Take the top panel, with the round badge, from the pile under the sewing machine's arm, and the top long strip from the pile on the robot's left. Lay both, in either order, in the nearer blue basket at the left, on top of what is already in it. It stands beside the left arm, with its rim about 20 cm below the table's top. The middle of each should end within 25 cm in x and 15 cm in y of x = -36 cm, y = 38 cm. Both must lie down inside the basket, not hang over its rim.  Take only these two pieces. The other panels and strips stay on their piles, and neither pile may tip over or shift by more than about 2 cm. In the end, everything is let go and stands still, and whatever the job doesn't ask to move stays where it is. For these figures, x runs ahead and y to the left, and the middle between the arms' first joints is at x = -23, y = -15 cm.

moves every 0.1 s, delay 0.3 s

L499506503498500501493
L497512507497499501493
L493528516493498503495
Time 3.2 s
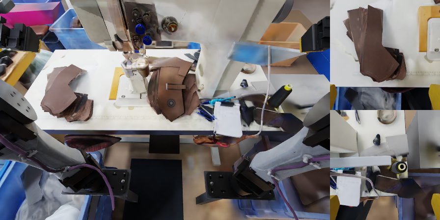C556 R601561338502586550600500497093 L402564344497587549600504498093

L490541525490496504500
L486556534486495506500
L480563539485493509500
L477565541485492511500
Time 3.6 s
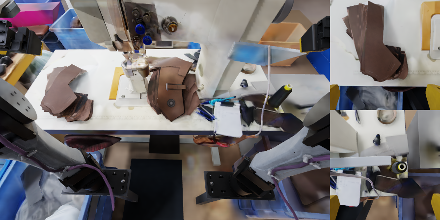C556 R601561338502586550600500497093 L401569346496589545600506497087

L475564541486491512500
L477555536488491511500
L479549531490492510500
L483532521494493508500
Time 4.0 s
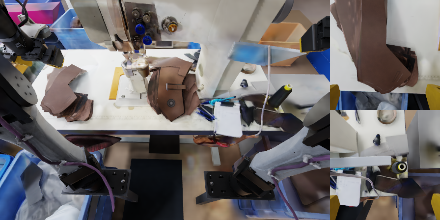C556 R601561338502586550600500497093 L398590357491596527599510497087

L486518516498495507500
L490502511501496506500
L493496508502497504500
L496496506501498503500
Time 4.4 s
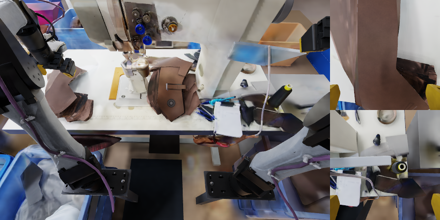C556 R601561338502586550600500497093 L394608365484598513599516499087

L497496505501498502500
L497496505
L498497505
L498497504
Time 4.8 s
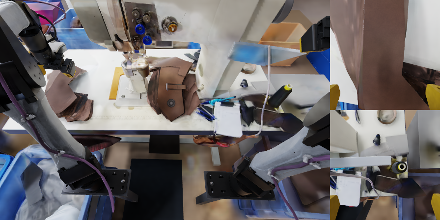C556 R601561338502586550600500497093 L393609366481597514598519501087

L499498502
hold
hold
hold
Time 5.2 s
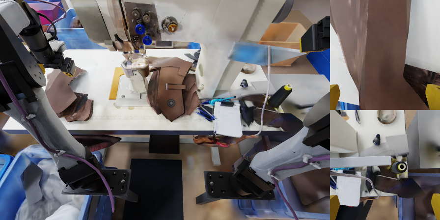C556 R601561338502586550600500497093 L392608368480597514598520502087

hold
L500505500
L499510501
L497521503
L496530504499499500500
L496535502
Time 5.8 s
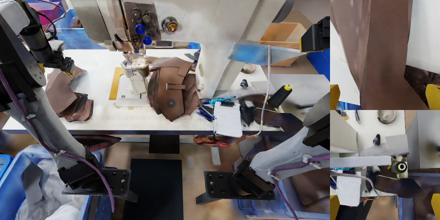C556 R601561338502586550600500497093 L392608368479597514598521503087

L496534500
L496527499
L496521499
L497517498
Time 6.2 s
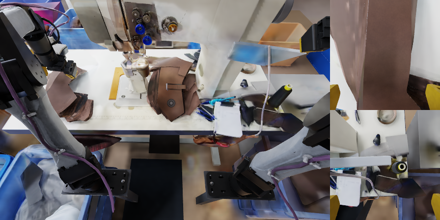C556 R601561338502586550600500497093 L391614370479597514598521503087

L498516497
L499514495
L500513493
L501511493
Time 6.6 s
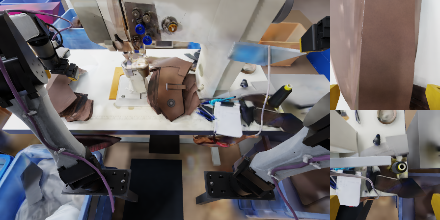C556 R601561338502586550600500497093 L390618372478596515598522503087

L501511492
L501510492
L501510492
L501508494
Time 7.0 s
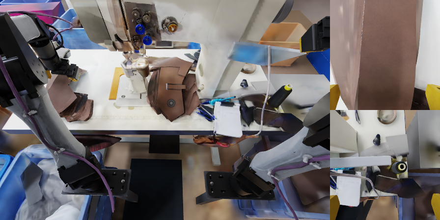C556 R601561338502586550600500497093 L390619372478596516598522503087

L500504497
L499501498
L499501498
hold
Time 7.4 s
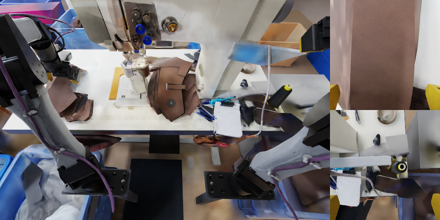C556 R601561338502586550600500497093 L391621370479597514598521503087

hold
hold
L500499500500500500460
L500499500500500500460
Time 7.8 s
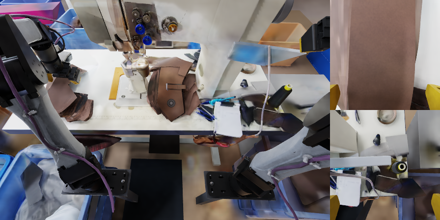C556 R601561338502586550600500497093 L391622370479597513598521503087

L500499500500500500477
L500499500500501500486
L500499500500500500486
L500499500500500500486
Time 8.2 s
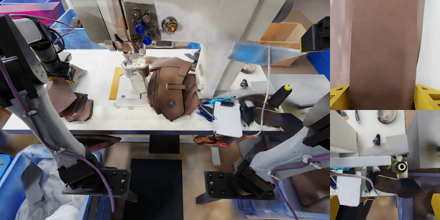C556 R601561338502586550600500497093 L390622370479597513598521503059

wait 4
L499495499
L498491498
L494482491501496500490
L490473485501492500490
L481466470502482499490
L474460455503474499490
L468462439504463499490
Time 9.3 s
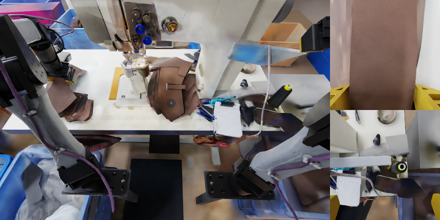C556 R601561338502586550600500497093 L389622369479597513598520504059

L465469428504455499490
L469484420504451498490
L474494419504450496490
L480501419507450497490
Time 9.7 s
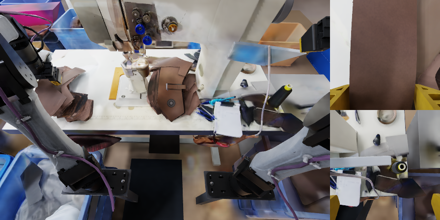C556 R601561338502586550600500497093 L379614357477597510594519529059

L483504422509450499490
L489509424513450501490
L488512430516451504490
L489520435517453506490
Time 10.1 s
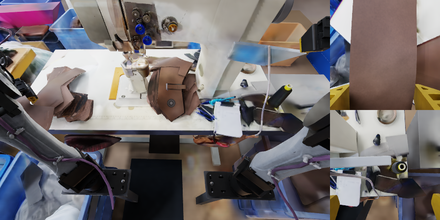C556 R601561338502586550600500497093 L369615329480598499568515572059

L489525442518455507490
L490536452517459508490
L489542459517462510490
L489551467515467512490
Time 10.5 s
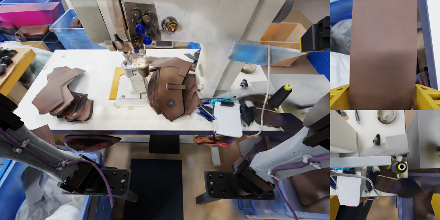C556 R601561338502586550600500497093 L367624300482598495522509597059

L487557472514470514490
L485565480512476513490
L485570485511481512490
L483570493509488513490
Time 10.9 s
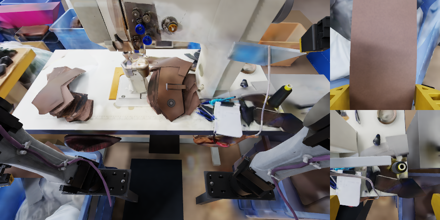C556 R601561338502586550600500497093 L370641282482598496481501598059

L481568497507493514490
L480564501506496514490
L480560502505498514490
L480549503504499513490
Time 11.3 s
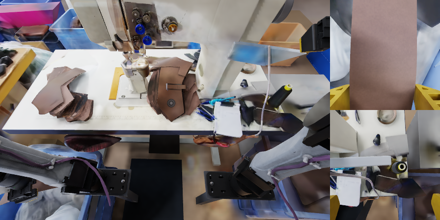C556 R601561338502586550600500497093 L374667274482598497463496593059

L480540503504499512490
L476526504504500512490
L473517505504500512490
L476509505504500510490
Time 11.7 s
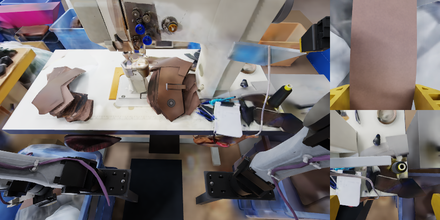C556 R601561338502586550600500497093 L376689273481598498461495592059

L477505505503500509490
L477503504503500509490
L478500504502500508490
L478499503502500508490
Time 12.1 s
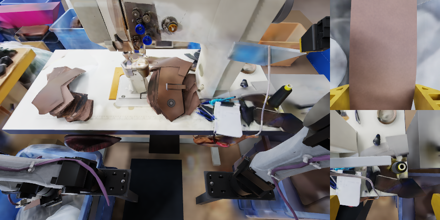C556 R601561338502586550600500497093 L376696273478597499461492592059

L478498503502500507490
L481498503502500507490
L487499503502500505490
L495500503502500502490
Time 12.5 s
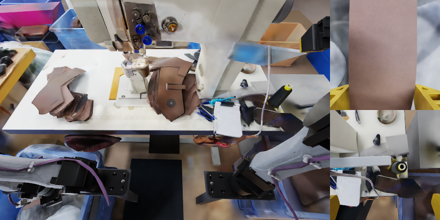C556 R601561338502586550600500497093 L374697273476597499461491592058

L501501503
L503501502
L504501502
L504501501
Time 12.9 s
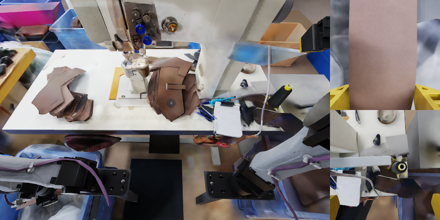C556 R601561338502586550600500497093 L369696274470595500462488592058

L504501501
L504501500
L504501500
L504501500
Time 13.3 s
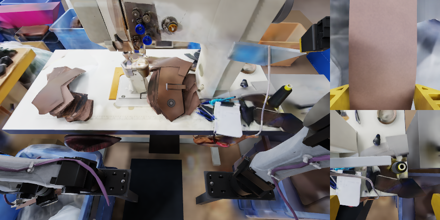C556 R601561338502586550600500497093 L369696274470595501462487591058

L504501500
L504501500
L504501500
L503501500
L503501500
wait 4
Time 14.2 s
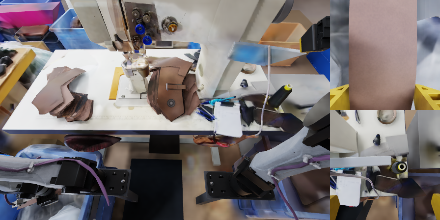C556 R601561338502586550600500497093 L370696274471596501461487591058

L500500500500500500528
L501500500500500500528
L500500500500500500520
hold
hold
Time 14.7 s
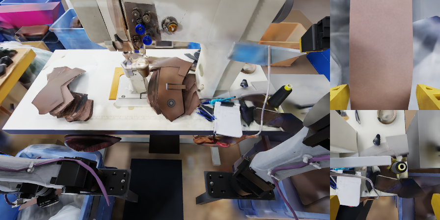C556 R601561338502586550600500497093 L370696274471596501461487591075

hold
L501494500
L501488500
L502471501500501500500
L499454502499502501500
L497430506499507501500
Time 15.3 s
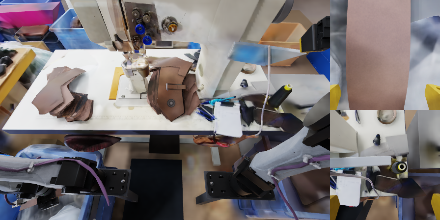C556 R601561338502586550600500497093 L370697274471596501461487591085

L500418509498511500500
L509411514496518496505
L523411520495524492505
L537415523494528487505
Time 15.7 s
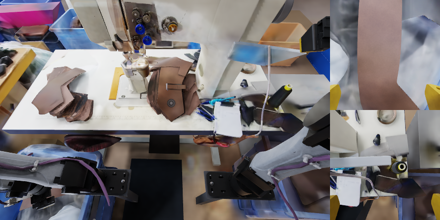C556 R601561338502586550600500497093 L371683274471596501462488592085

L543417523493529485500
L549422527493532486500
L554426531494534489500
L567437537495538491500
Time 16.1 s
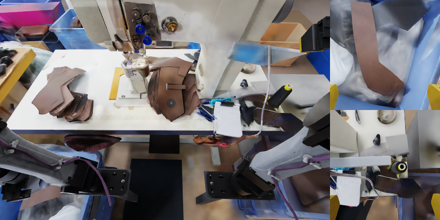C556 R601561338502586550600500497093 L372653281471596504482491598091

L575445540496539493500
L578450544497541496500
L578451545499540499500
L578455540501538500500
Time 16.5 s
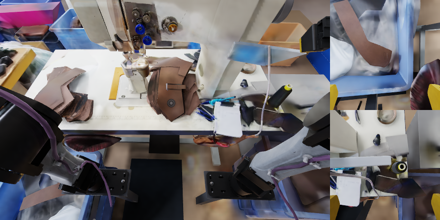C556 R601561338502586550600500497093 L386630293478597509517495598091

L578460534502534500500
L581470523503530499500
L583478516504527498500
L585486508506523497500
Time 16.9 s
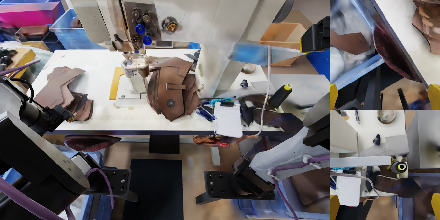C556 R601561338502586550600500497093 L411617310486597518562495578091

L585491505508520495500
L583496506509516494500
L581501509509512494500
L580506517509507494500
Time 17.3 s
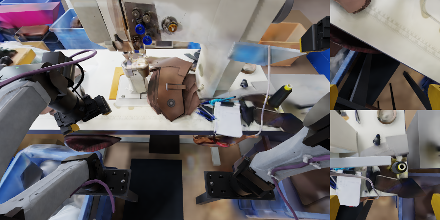C556 R601561338502586550600500497093 L443612317500597524589489545091

L581510526510503493500
L581512535512498491500
L583509541514495488500
L578504546516494486500
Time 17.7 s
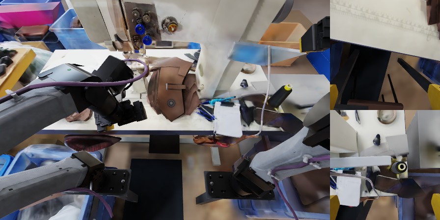C556 R601561338502586550600500497093 L471615315512597522597484520091

L574500548516494486500
L559497544515494487500
L548496539513495489500
L533492532512496491500
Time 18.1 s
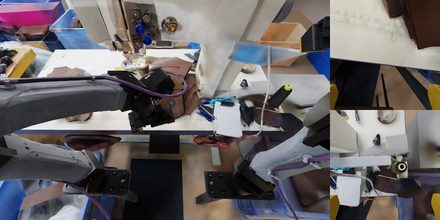C556 R601561338502586550600500497093 L493626320514597521597482518091

L525490527511497493500
L518486521510498495500
L514484518510498496500
L512484516509498496500
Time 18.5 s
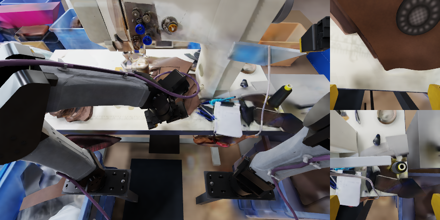C556 R601561338502586550600500497093 L504631326519595525595475521091

L510485515509499496500
L510485515508499497500
L509485514508499497500
L508486512507499497500
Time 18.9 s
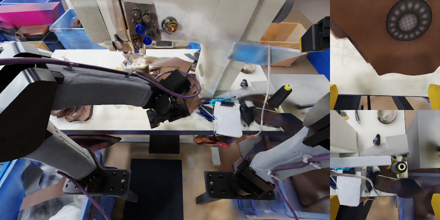C556 R601561338502586550600500497093 L506631328520594527594474521091

L505490508505499498500
L502494504503500499500
L502495502
L501496501
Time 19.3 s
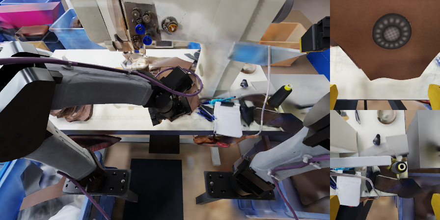C556 R601561338502586550600500497093 L508629331522592532594471520091

L501497500
L501497500
L500498500
L500498500
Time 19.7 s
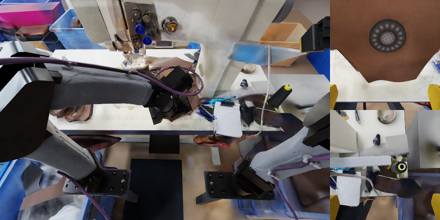C556 R601561338502586550600500497093 L508628332522592534593470520091

L500498500
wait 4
L502504502500500499500
L504508504500501497500
L504510506
L502514506
L500519504497501501500
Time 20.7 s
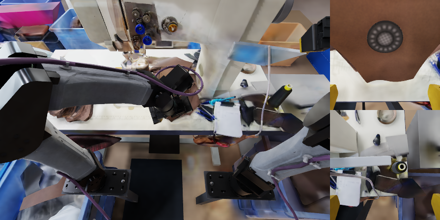C556 R601561338502586550600500497093 L509627332523591535593469519091

L499522503496501502500
L499525501495502503500
L500523500496502502500
L500521500496502502500
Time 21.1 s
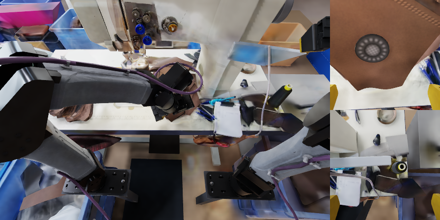C556 R601561338502586550600500497093 L510626335526589538592465519091

L500521499496502501500
L499520497496502502500
L498519496495501502500
L497518495495501502500
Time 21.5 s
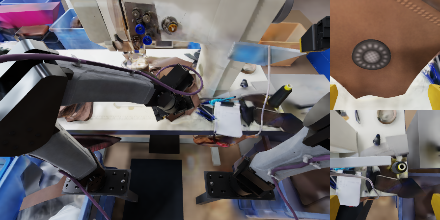C556 R601561338502586550600500497093 L511629336526589538592465518091

L496518494495501503500
L496518494495501503500
L496518494495501503500
L496516495495501502500
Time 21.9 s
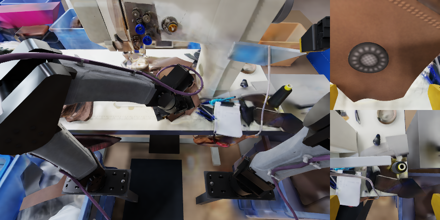C556 R601561338502586550600500497093 L511629337526588538592465518091

L497512495496501502500
L497512495496501501500
L497511495496501502500
L497511495496501502500
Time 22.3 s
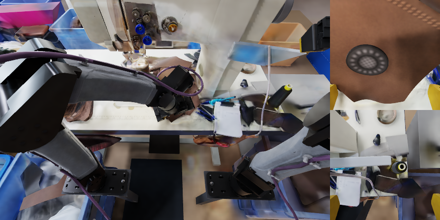C556 R601561338502586550600500497093 L511630337526589537592466518091

L495506493497501502500
L494501491497501502500
L493500488496501502500
L492498485496501502500
L492499485496501502500
L492500485497501502500
L492500487
L492499489
L494498490
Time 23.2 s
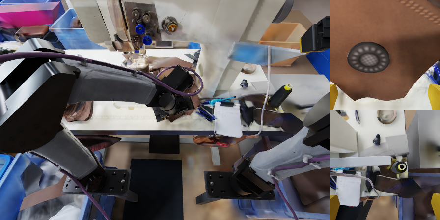C556 R601561338502586550600500497093 L511630336526590536592466518091

L494497490
L494497490
L495497492
L497499495
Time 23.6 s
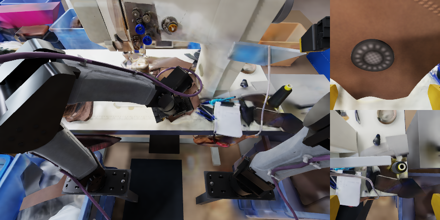C556 R601561338502586550600500497093 L510631335525590535593467519091

L498501497
L499501499
hold
hold
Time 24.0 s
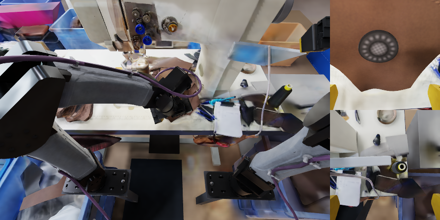C556 R601561338502586550600500497093 L509630334525590535593468518091

hold
L501500501
L500501501
L501503502
L501506503
L502508504
L503509506
L504510507
L505512507
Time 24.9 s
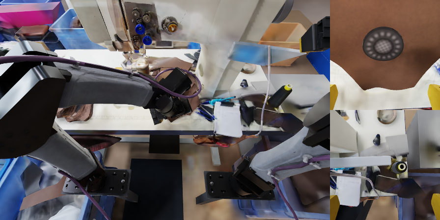C556 R601561338502586550600500497093 L508631333524591534593468519091

L504512506
L503511505
L503509504
L503508504
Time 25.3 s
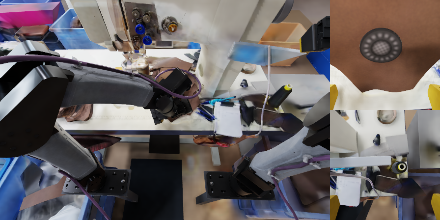C556 R601561338502586550600500497093 L509631333525591534593468519091

L502509504
L502509504
L501507503
L501504502
